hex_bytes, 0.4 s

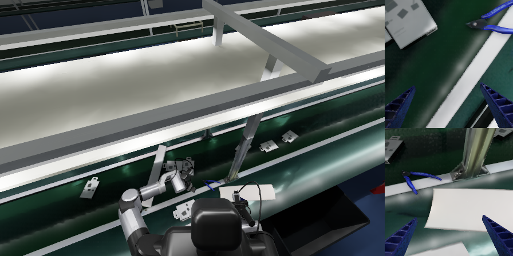R 246 1196 391, -14 59 80, 99 2 16, 103. L -57 1204 486, 20 93 32, 85 0 -53, 103. Camera 1284, -1 76 65, 100 2 0

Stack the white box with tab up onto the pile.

8008008008008008000009BA6D28E18DB866605000
